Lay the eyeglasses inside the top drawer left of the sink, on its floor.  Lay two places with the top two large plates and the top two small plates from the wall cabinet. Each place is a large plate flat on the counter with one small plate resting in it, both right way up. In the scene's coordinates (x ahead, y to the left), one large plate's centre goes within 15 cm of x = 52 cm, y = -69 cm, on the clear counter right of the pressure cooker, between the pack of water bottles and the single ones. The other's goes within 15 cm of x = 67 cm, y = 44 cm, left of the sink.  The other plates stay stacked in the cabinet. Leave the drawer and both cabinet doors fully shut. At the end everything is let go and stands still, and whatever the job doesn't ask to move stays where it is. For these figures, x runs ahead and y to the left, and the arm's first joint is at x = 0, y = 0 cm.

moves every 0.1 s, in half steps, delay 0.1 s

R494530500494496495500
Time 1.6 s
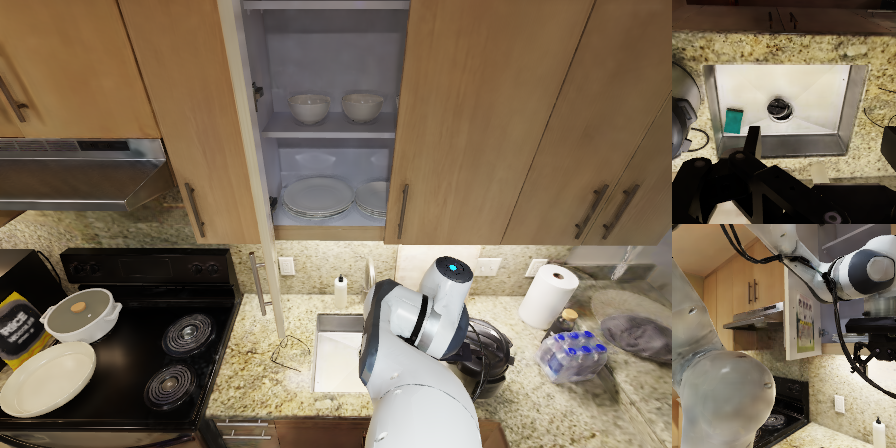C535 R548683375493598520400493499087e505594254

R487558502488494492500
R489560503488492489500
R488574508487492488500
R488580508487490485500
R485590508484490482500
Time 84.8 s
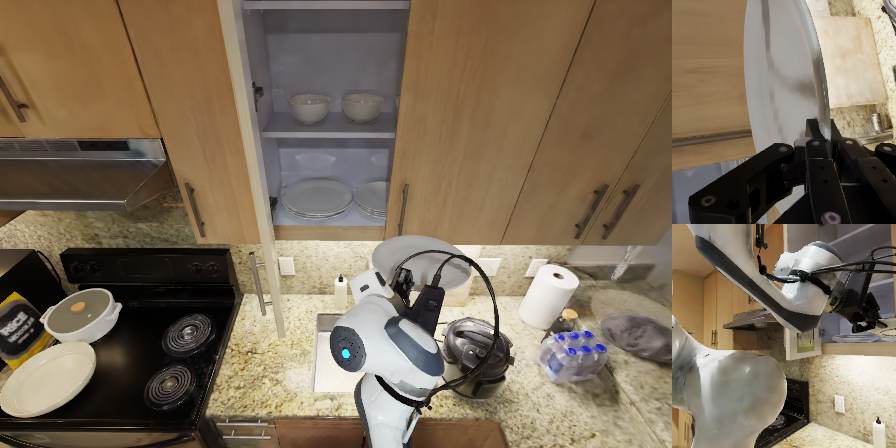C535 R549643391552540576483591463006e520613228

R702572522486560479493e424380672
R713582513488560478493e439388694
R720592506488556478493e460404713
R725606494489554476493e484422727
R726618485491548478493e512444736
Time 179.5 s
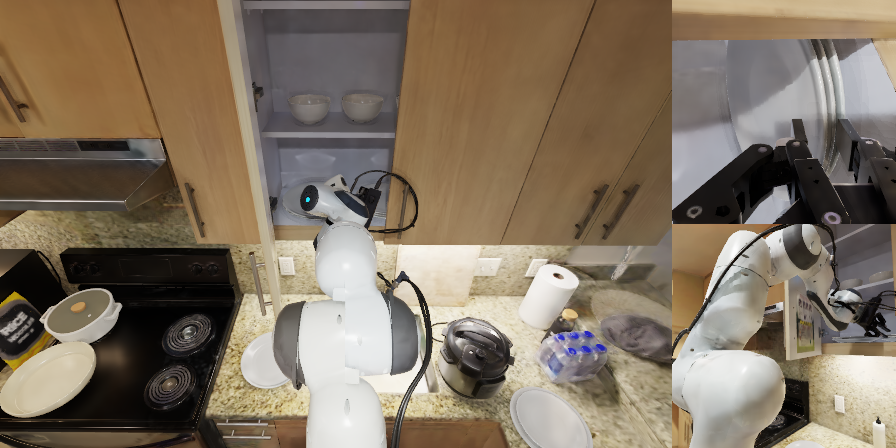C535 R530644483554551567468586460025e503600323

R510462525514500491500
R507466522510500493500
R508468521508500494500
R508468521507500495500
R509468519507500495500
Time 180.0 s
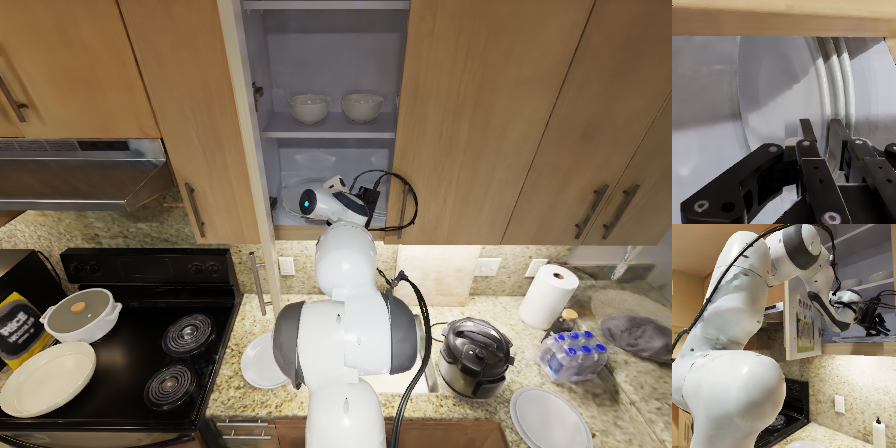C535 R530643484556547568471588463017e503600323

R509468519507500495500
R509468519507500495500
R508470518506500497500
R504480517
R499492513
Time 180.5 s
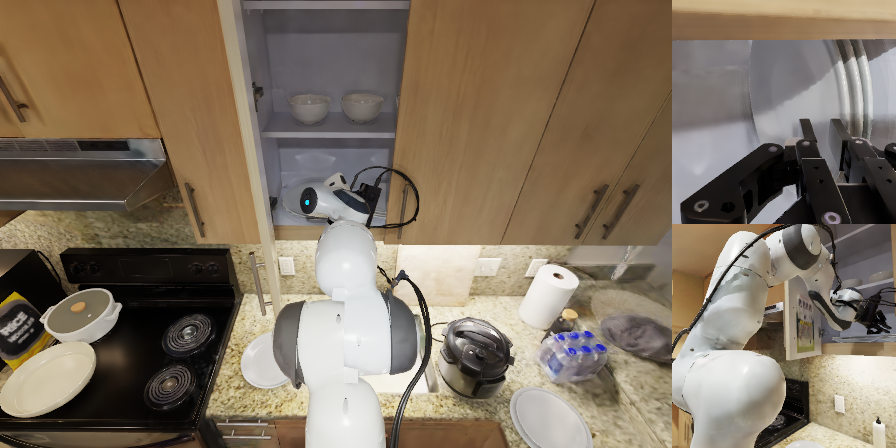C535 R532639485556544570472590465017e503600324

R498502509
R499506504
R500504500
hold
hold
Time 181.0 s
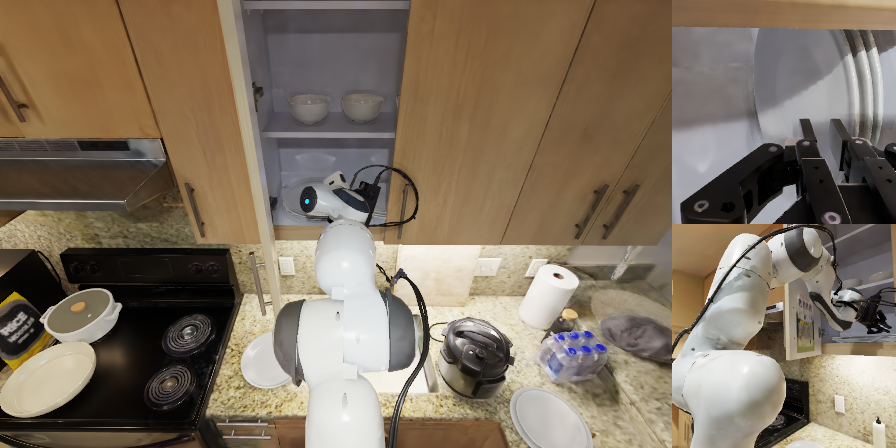C535 R531639487556544570473590466017e503601325

hold
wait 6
R501494501500500500515
R505488507500500500515
R497486497500500500511
R491486489
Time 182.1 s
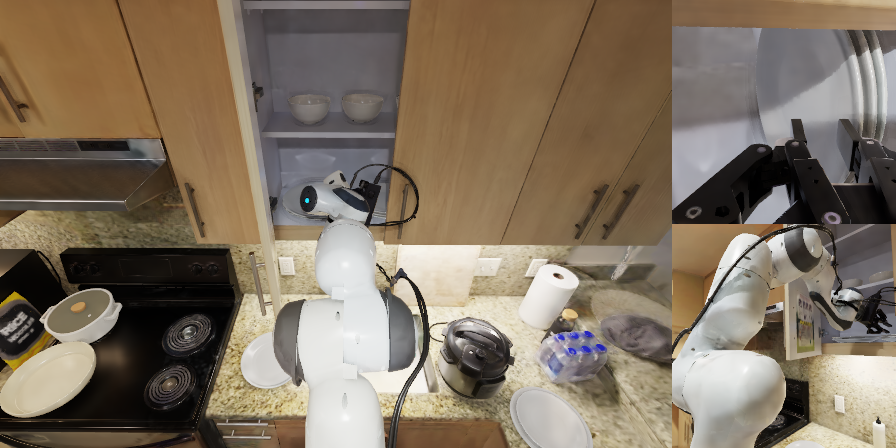C535 R532638487557543570473590466031e503601325

R479492473
R471496463
R470500456
R475504453
R480506454
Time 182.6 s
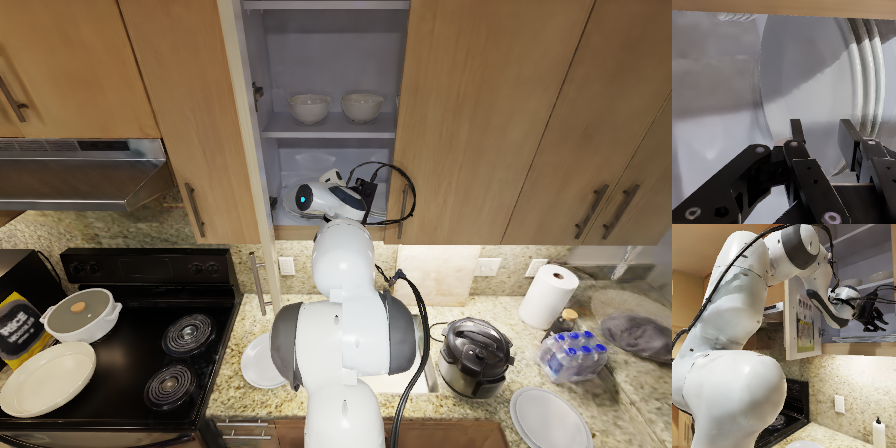C535 R528635485555543571474590466031e502600323

R484506458
R487508461
R489508465
R489506465
R487506467
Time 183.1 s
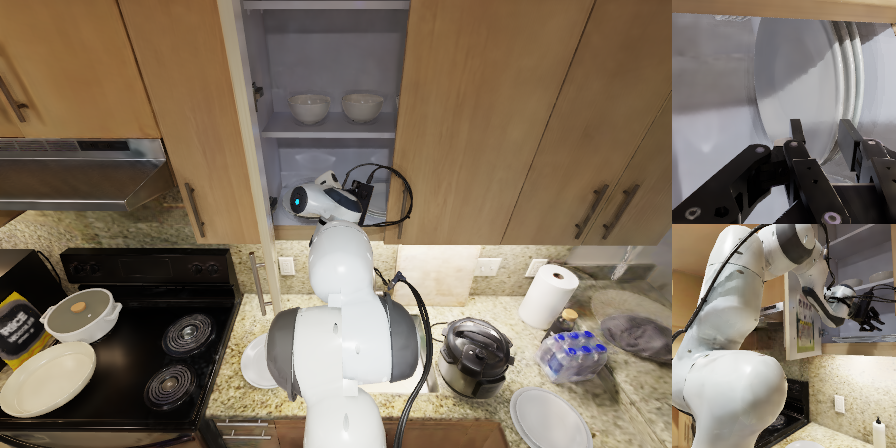C535 R525635481555544571474590465031e502597319

R490506472
R493504478
R496504480
R498504485
R498506485
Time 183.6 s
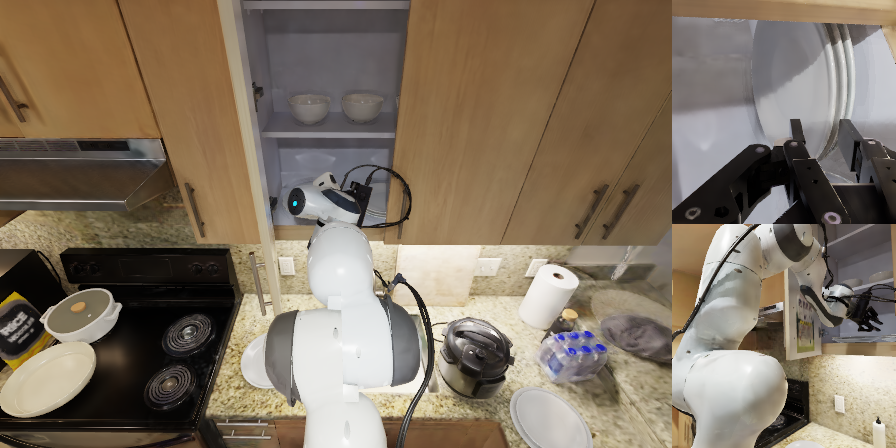C535 R524635479555544571474590464031e502597317

R498506485
R498504487
R498502490
R500500494
hold
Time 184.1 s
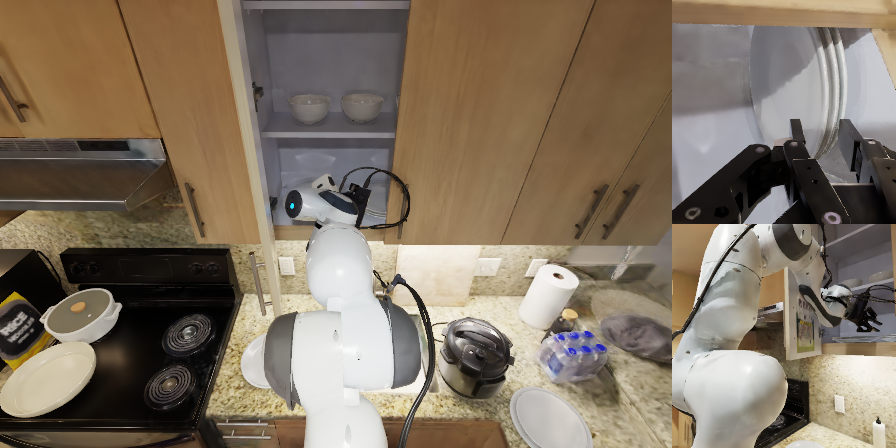C535 R523636477556544570473590466031e502596316

hold
R503500503
R503500503
R502500504
hold
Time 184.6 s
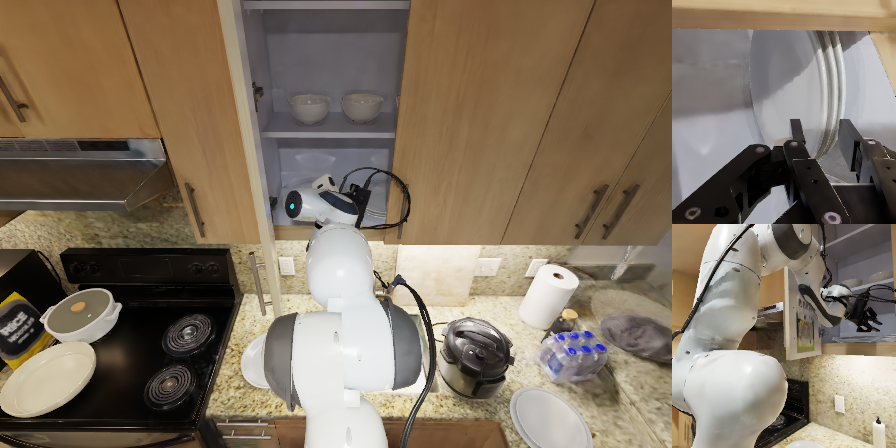C535 R523636476557544570473590466031e502596315

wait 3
R497504497496498502500e501498499
R492514479488496508500e504494484
R480526454475490515500e507486466
R467534429466484523500e509478446
R458534413463478526500e510474430
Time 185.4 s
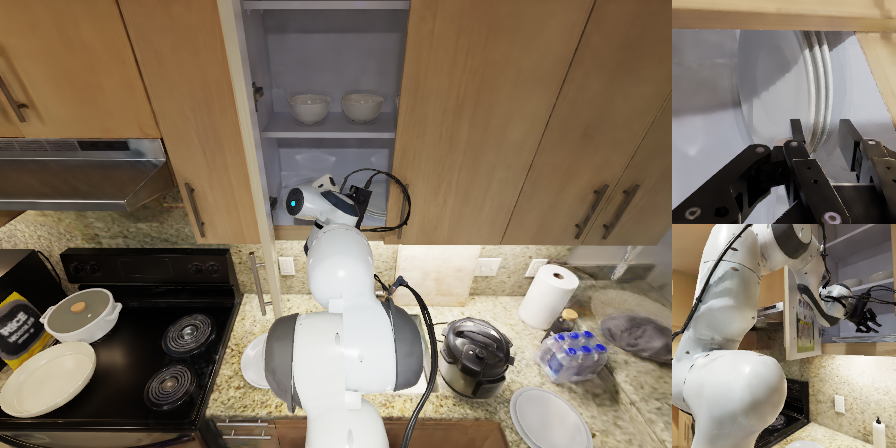C535 R522639474553550568469586460031e502595314

R457528411466476523500e508474426
R464522427475478518500e506480437
R475514450485484511500e505486456
R487510469492490506500
R492508485496492504500
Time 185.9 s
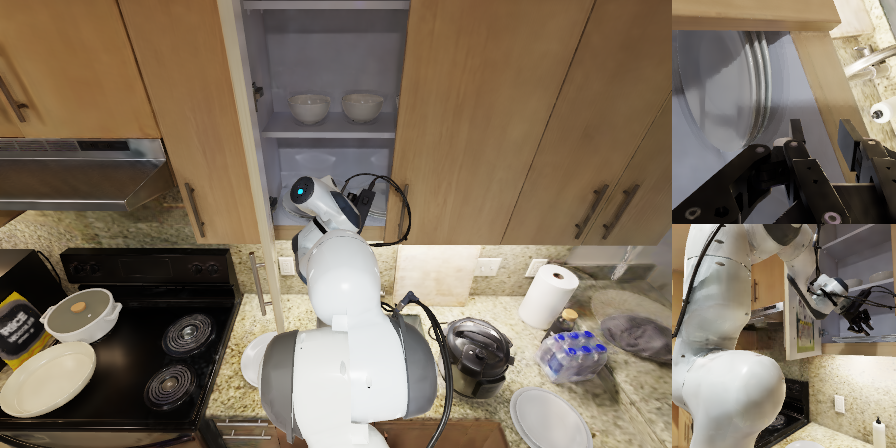C535 R516642462540567563465575443031e503592305

R495508493496494504500
R496504496497494503500
R497502497497494503500
hold
hold
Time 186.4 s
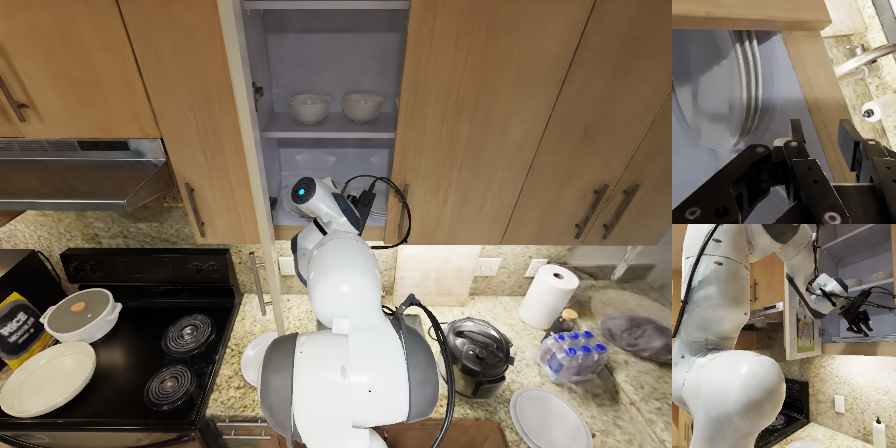C535 R515643461538568562465573441031e503592304

hold
hold
hold
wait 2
R508496521499508501500
R516492542499516501500
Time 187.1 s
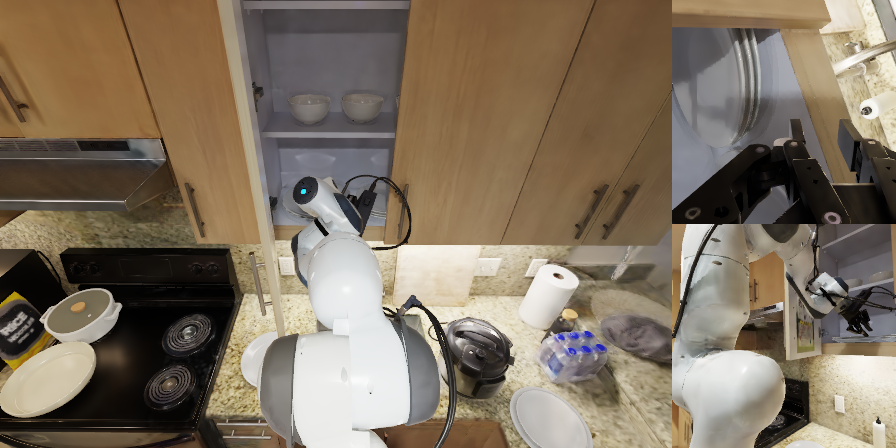C535 R515643461537569563465573441031e503592305

R525488561497522503500
R529486581497528503500
R528488591497530503500
R528488596497532503500
R532494592499526501500
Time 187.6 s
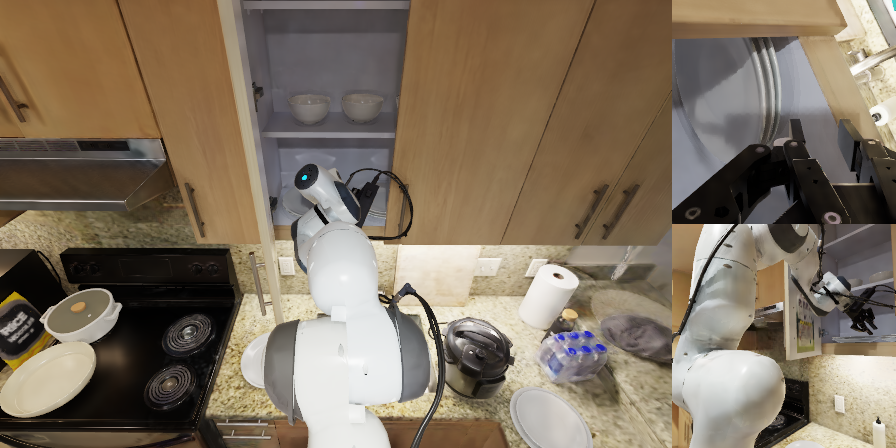C535 R519641468542570557458571443031e503595312

R538498589500518500500
R540504578500514500500
R541508568500510500500
R535510557499506499500
R528514547
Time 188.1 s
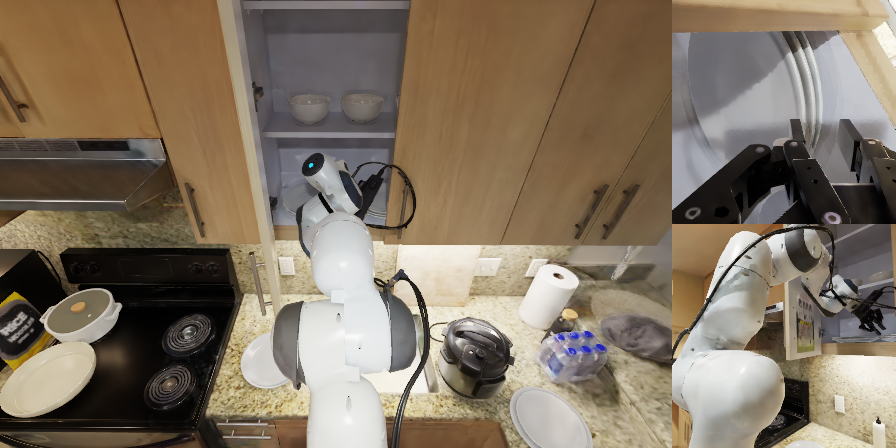C535 R526641479545571554453571447031e503601325

R517516537
R511520529
R507522525
R505522521
R504522520
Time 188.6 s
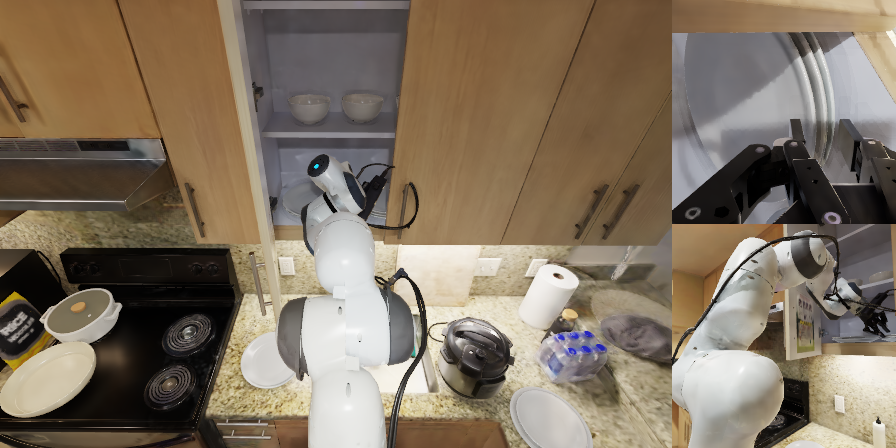C535 R529645483546571553453570446031e503603329

R504522520
R502524518
R502526515
R502526513
R502528510
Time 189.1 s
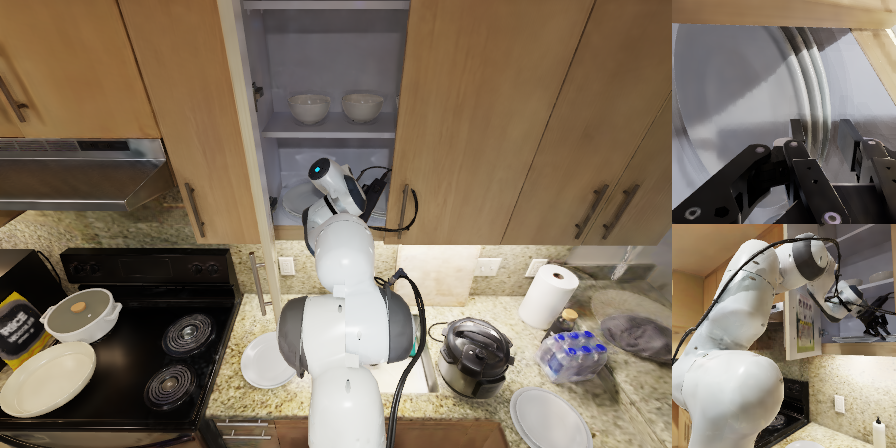C535 R529648484546572553454570446031e503604330

R497526503
R494524500
R490524493
R487524488501506499500
R487524488501506499500
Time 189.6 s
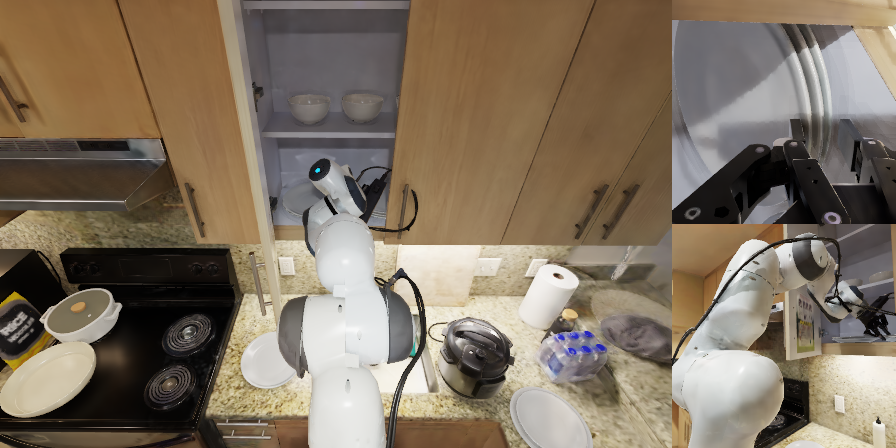C535 R529648484545571554454570446031e503604330

R487524488500506500500
R490524488499506499500
R491524489499506499500
R493524490499506499500
R493524490499506499500
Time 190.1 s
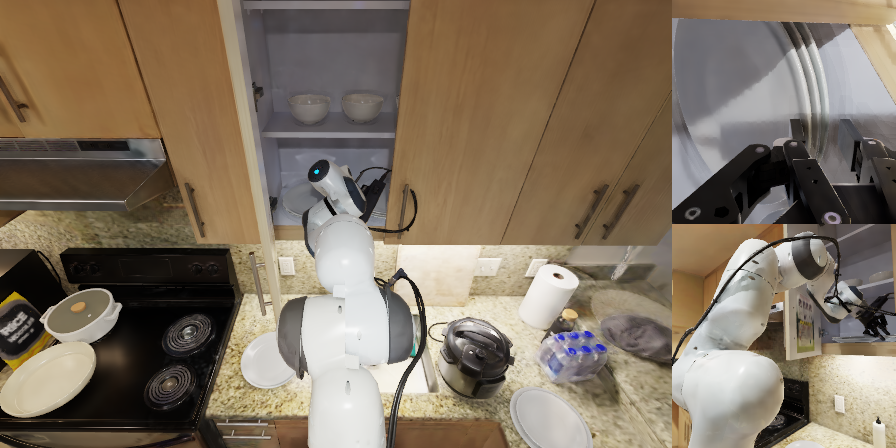C535 R528648484545571554454571446031e503604329

R493522490
R494518492
R495518493
R498516493
R500514494
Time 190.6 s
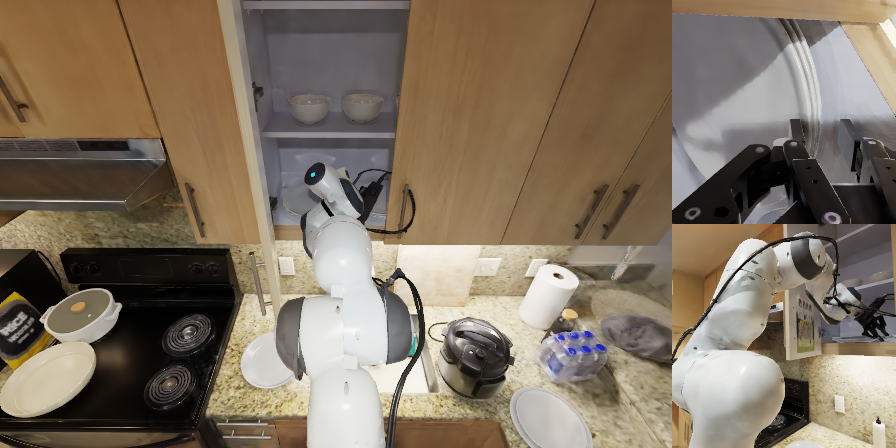C535 R527649484547570554454572448031e503604329

R500514494
R500514494
R500514494
R500514494
R500514494
R500514494
R500514494
R500514494
R501502496
R503490497
R498484493505502494500
R494478489514502485500
R493476490522502479500
R494472495525500479500
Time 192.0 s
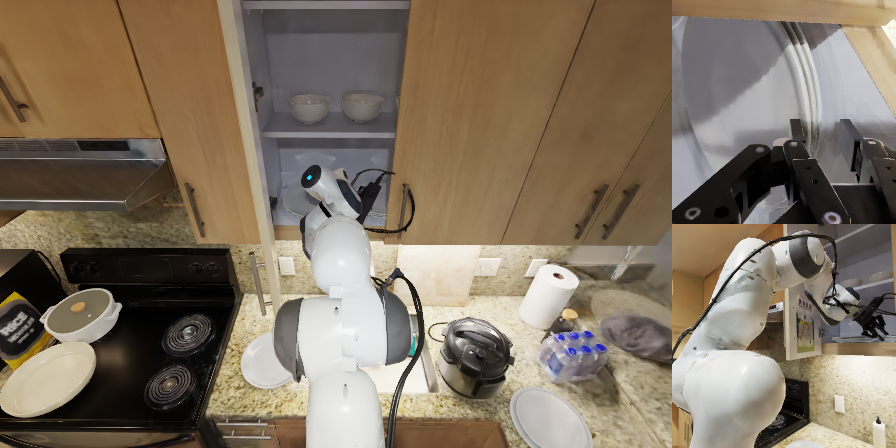C535 R527648483551566555456575451031e502603328

R501470499525498482500
R507468504522496485500
R510468507515496489500
R510468507511498494500
R515466514508498497500
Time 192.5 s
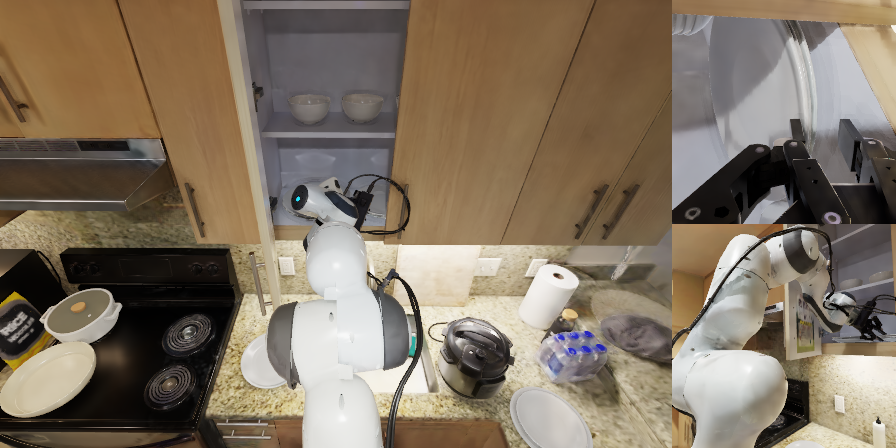C535 R526648482557554562464584459031e501601325

R519466520506498497500
R522466526506498497500
R524466533506496497500
R523466537506496497500
R520466540506496497500
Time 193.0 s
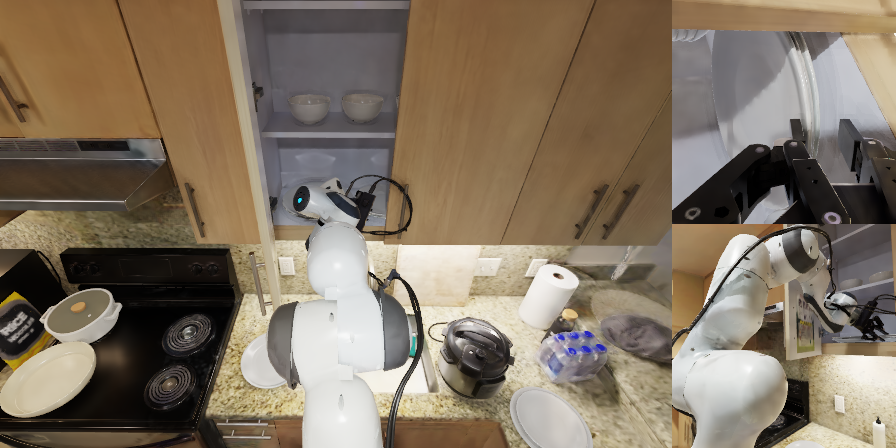C535 R528648482558554561464584460031e501601325

R517462540504496498500
R513460539504496498500
R513452539504494498500
R512448538506494497500
R510444536508494494500
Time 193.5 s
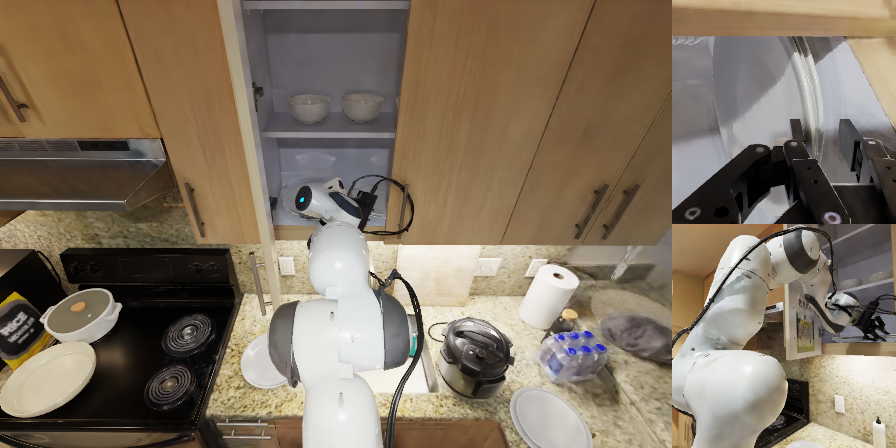C535 R529648482558554561464584461031e501601325

R510444536511494491500
R511444535512494490491
R511444532514496488491
R510446531514496488489
R508446529515498489500
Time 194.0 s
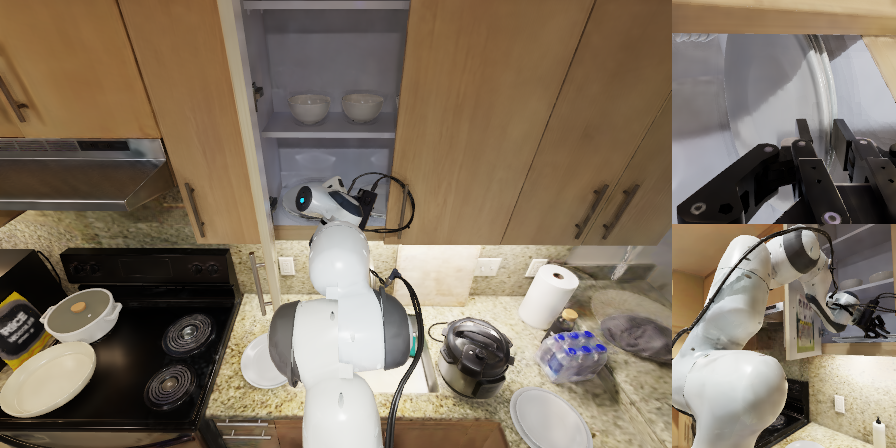C535 R530646483559550564467587462021e501601325

R508448529514498491500
R510450528512496492500
R511450526510496493500
R511450526508496494500
R511450526508496494500
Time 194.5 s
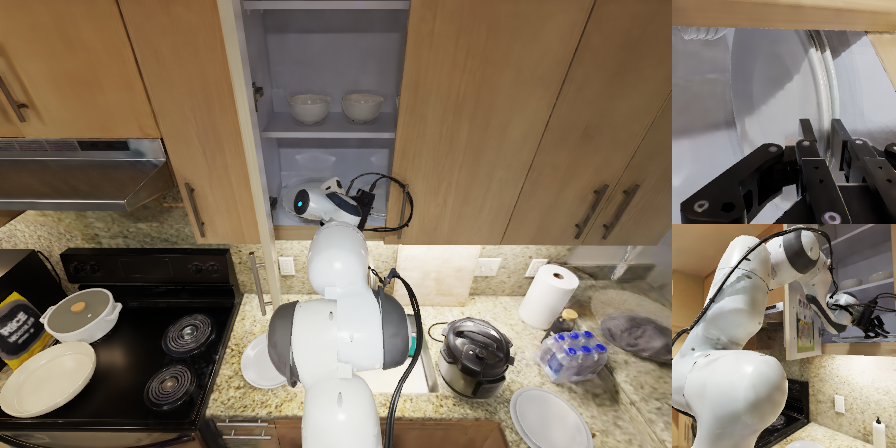C535 R529645484560548564468588464017e501601325

R511450526508496494500
R511452524508498494500
R508460521507498495500
R502474518
R501486514
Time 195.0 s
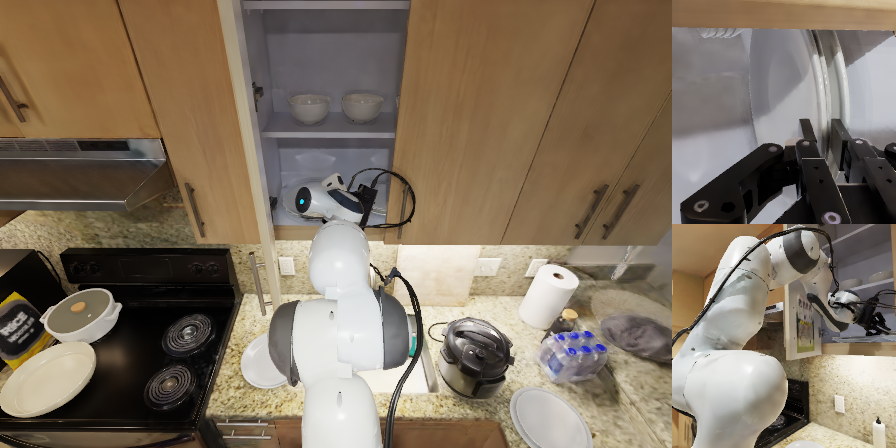C535 R531640486560545567470590467017e501602326

R500494508
R502500504
hold
R503500497
R503500497
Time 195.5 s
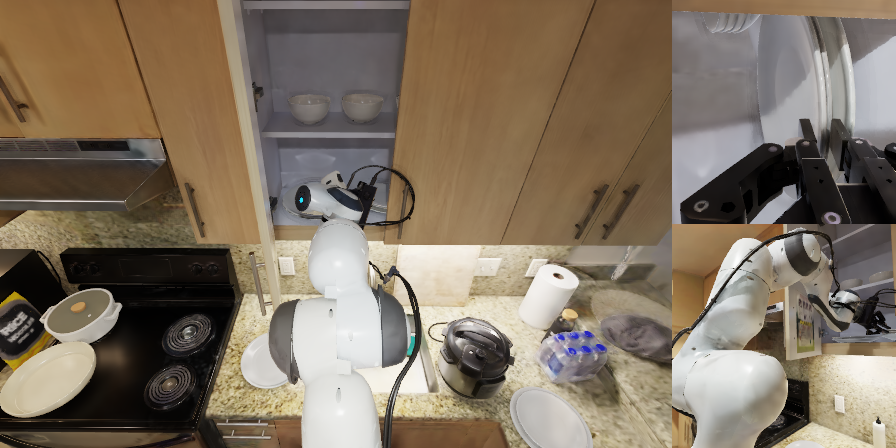C535 R531639488560543567471590468017e501602327

R503500497
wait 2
R498500496
R498500496
R498500496
R497506494497500503500
R497510494
R495516493493500507505
R495522493491500510505
